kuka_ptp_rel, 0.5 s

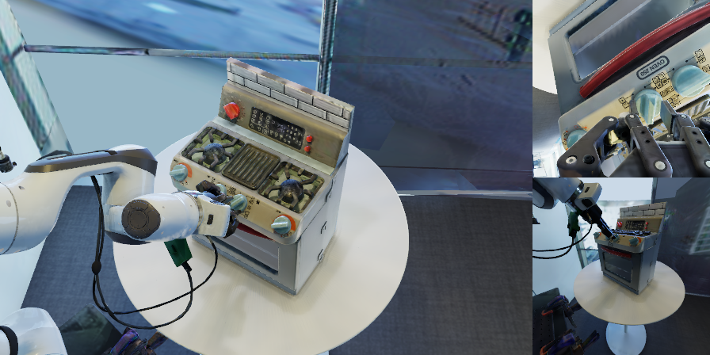R joints -18 -25 31 -155 80 172 -35, 515 28 369, 71 10 -70, 25 89 39, 33. Camera 21 -526 1338, 48 44 -76, 67 -74 0

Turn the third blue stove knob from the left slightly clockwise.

PTP_REL {A1 0.75, A2 0.13, A3 -0.69, A4 -0.06, A5 -0.19, A6 0.28, A7 0.04}
GRIP(33.2)
